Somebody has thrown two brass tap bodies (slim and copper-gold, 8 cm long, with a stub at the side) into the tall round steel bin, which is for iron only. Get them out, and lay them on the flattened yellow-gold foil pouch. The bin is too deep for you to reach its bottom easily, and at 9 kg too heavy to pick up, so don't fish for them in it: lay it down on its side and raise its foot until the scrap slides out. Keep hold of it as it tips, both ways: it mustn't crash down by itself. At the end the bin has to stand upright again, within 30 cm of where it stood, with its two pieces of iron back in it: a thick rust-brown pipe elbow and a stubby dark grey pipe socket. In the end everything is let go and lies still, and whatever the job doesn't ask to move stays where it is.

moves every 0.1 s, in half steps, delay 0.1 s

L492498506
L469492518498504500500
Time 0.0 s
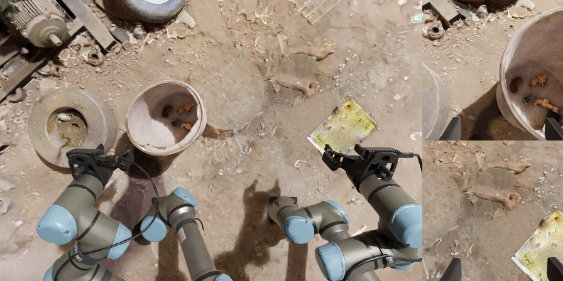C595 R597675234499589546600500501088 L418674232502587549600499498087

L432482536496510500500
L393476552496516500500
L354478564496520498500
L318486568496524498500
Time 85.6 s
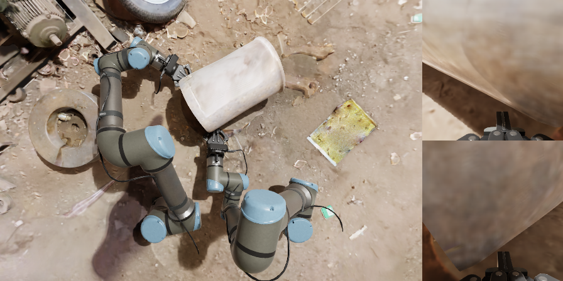C595 R497767251502544590598515491000 L473769296579537452454486413000

L498498498
R500500502 L500498496
R498498502 L500496498
R498498502 L500494498
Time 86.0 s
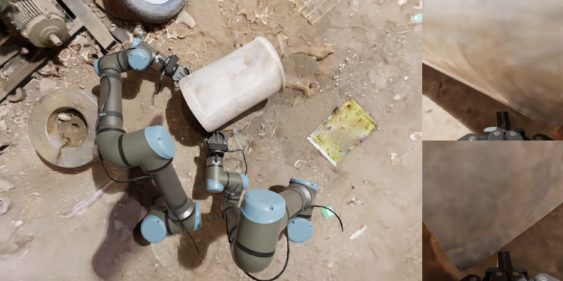C595 R497767251502544590598515491000 L473769295579537452454486413000

R498498502 L502494498
R498496502 L502494498
R498494504 L502494498
R498494502 L502494500
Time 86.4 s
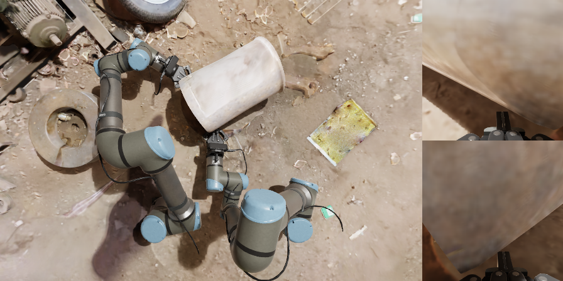C595 R497767252502544590598515491000 L473769295579537452454486413000

R498496502 L502494500
L502496500
R498496500 L500494500
R498496502 L500496500
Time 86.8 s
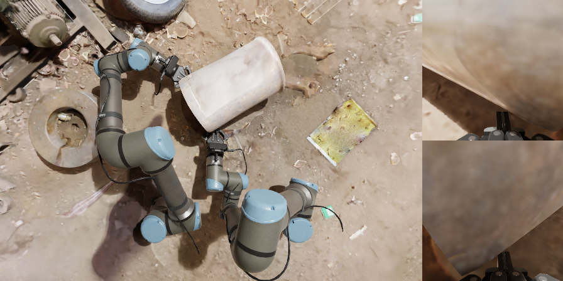C595 R497767252502544590598515491000 L473768295579537452454486413000

R498496502
R498496502 L500498500
R498494502
R498494500 L500496500
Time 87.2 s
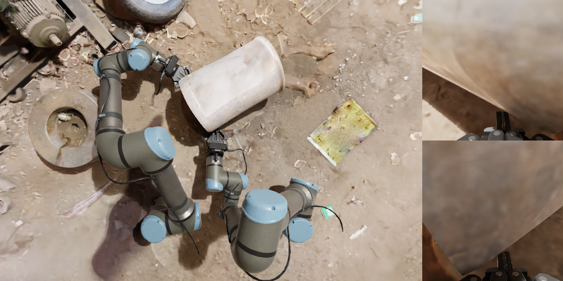C595 R496767252502545590598515491000 L473768295579537452454486413000

R498494500
R498496500
R498496502 L502496500
R498494502 L502496500
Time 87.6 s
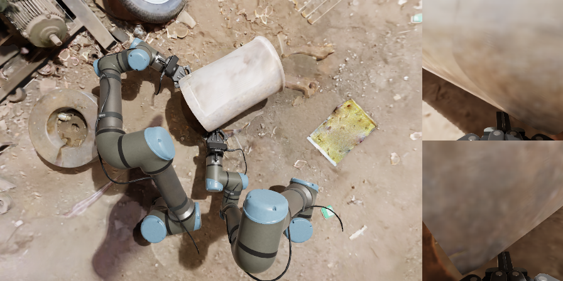C595 R496766252502545589599515491000 L473768295579537452454486412000

R498494502 L502496500
R498494502 L502496500
R498492502 L502496498
R498492502 L502494498
R498492502 L502494498
R498490502 L502494498
R498490502 L502494498
R498490502 L502494498
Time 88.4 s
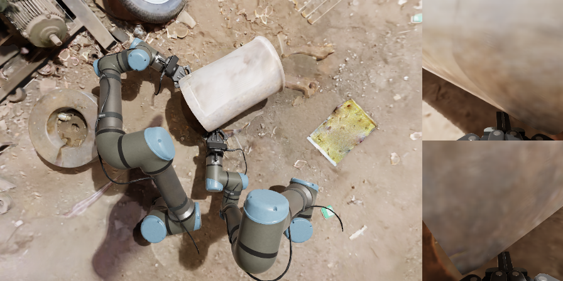C595 R496766252502545589599514491000 L473768295579538452454486412000

R498492502 L502494498
R498492502 L502494498
R498492502 L502494498
R498492502 L502494498
R498492502 L502494498
R498492502 L502494498
R498492502 L502494498
R498492502 L502494498
R498492502 L502494498
R498492502 L502494498
R498492502 L502494498
R498492502 L502494498
R498490502 L502494498
R498490502 L502492498
R498488502 L504492498
R498488502 L504490498
R498486502 L504490498
R498488504 L504490498
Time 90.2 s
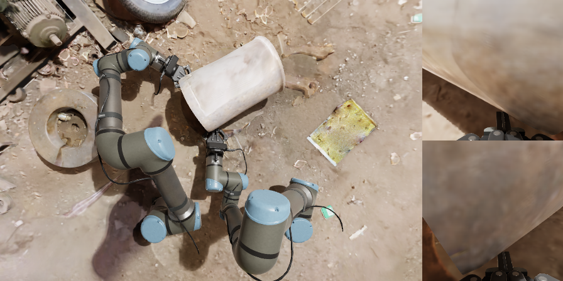C595 R496766252502545589599514491000 L473767295579538452454486412000

R500486504 L504490498
R500486504 L504490498
R500486502 L504488498
R500488502 L504488498
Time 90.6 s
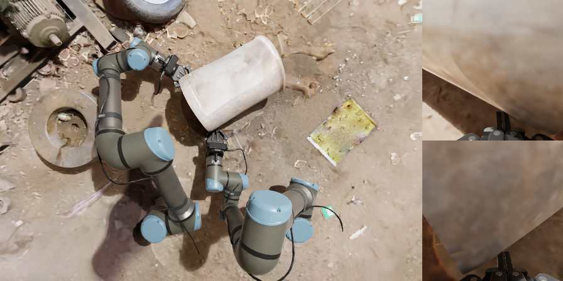C595 R496765252502545589599514491000 L473767295579538452454487412000

R500488502 L504488498
R500486504 L504490498
R500486504 L504488498
R500486504 L504490498
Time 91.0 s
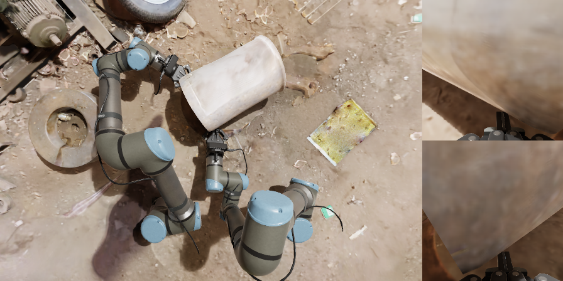C595 R497764252502545589599514491000 L473766295579538452454487412000

R500488502 L504490498
R500488502 L504490498
R500486502 L504488498
R500486504 L504488498
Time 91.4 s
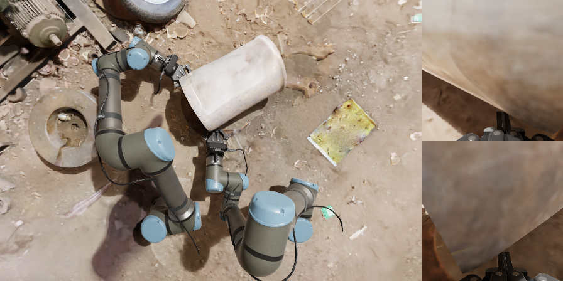C595 R497764252502545589599514491000 L473765295579538452454486412000

R500486504 L504488498
R500486504 L504488498
R500486502 L504488498
R500486502 L506488498
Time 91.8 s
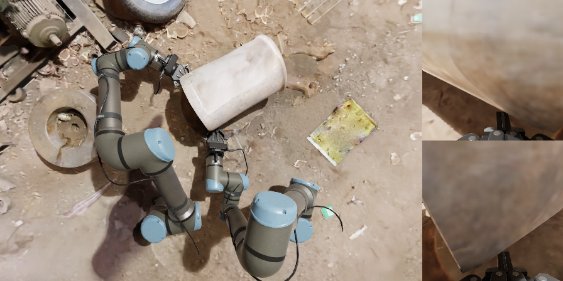C595 R497763252502545589599514491000 L473764295579538452454487412000

R500486502 L506490498
R500486504 L504488498
R500486504 L506488498
R500486504 L506488498
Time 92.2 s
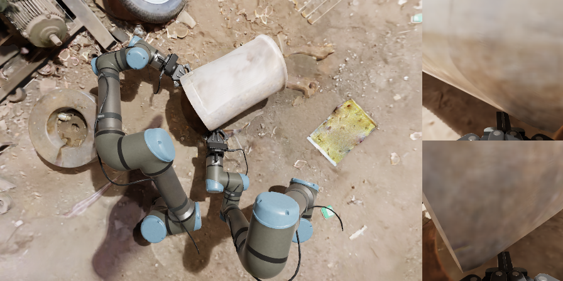C595 R497762252502545589599514491000 L473764295579538452454486412000

R502486502 L506488498
R502486502 L506488496
R502486502 L506488498
R500486504 L506490498
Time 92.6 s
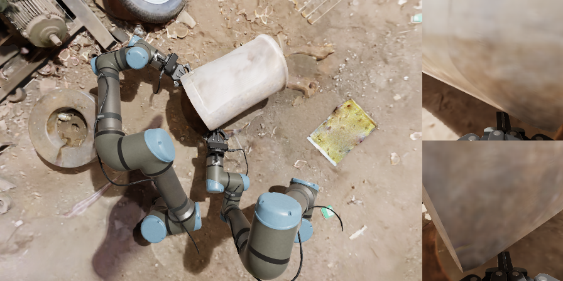C595 R497761252502545589599514491000 L474763295579538452454486412000

R500486504 L506490498
R500488504 L506490498
R500486504 L506488498
R500486504 L506488498
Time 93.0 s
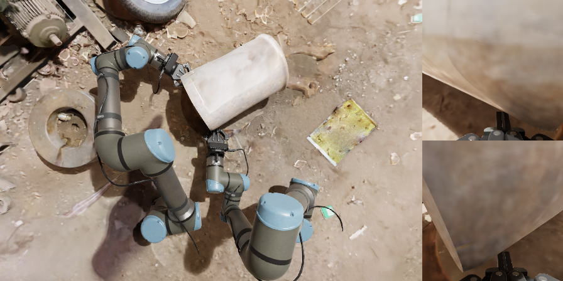C595 R497760252502545589599514491000 L474762295579538452454486412000

R500486504 L506488498
R500486502 L506488498
R502486502 L506488498
R502486502 L506488498
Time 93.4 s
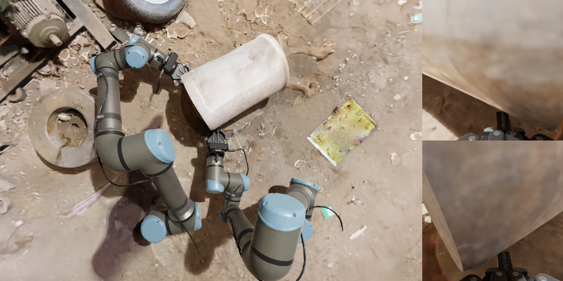C595 R497759253502545589599514491000 L474761296579538452454486412000

R500488504 L506490498
R500486504 L506490498
R500486504 L506488498
R500486504 L506488498
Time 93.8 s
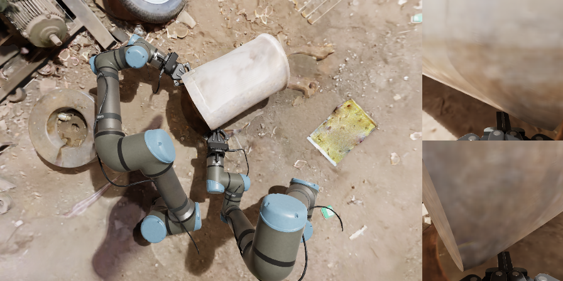C595 R498758253502545589599514491000 L474760296579538452454486412000

R502486504 L506488498
R502486504 L506488498
R502486504 L506488498
R502486504 L506490498
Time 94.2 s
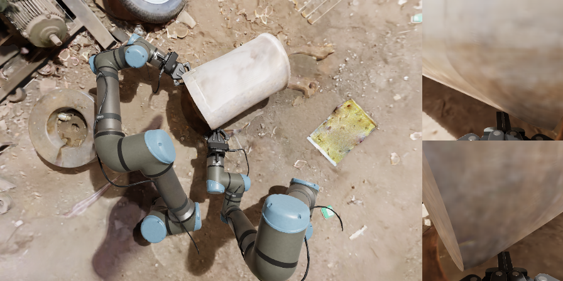C595 R498757253501545589599514491000 L474759296579538452454486412000

R502486504 L506488498
R502486504 L506488498
R500490502 L506490498
R500490502 L506492496
